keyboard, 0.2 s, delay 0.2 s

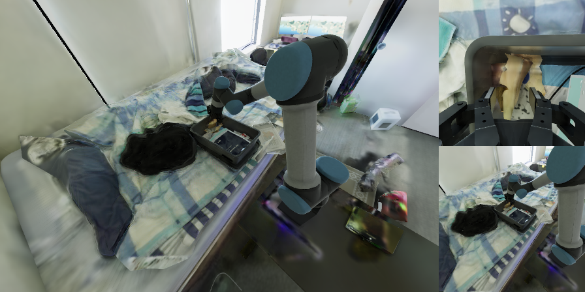R -55 645 775, -19 97 17, 73 26 -63, 45. Camera 769, -3 76 65, 100 4 0

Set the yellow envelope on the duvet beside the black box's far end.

> f3
